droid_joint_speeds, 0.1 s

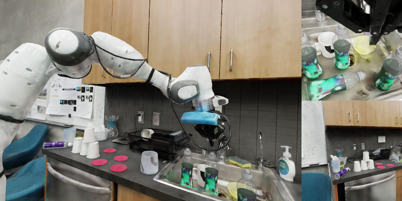R joints -33 25 -17 -91 21 135 -40, 531 -548 325, 33 -19 -93, -36 -93 6, 0. Camera -163 -563 499, 91 41 0, 41 -91 4

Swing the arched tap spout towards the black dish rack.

[-0.23, 0.39, 0.17, 0.49, 0.29, 0.08, -0.13, 1.00]
